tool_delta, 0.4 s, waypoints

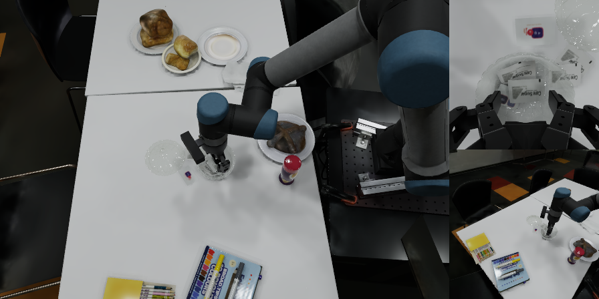R -27 1007 483, 0 100 0, -51 0 86, 63. Camera 1060, 0 89 46, 100 0 0

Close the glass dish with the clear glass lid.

R500500466500500500499
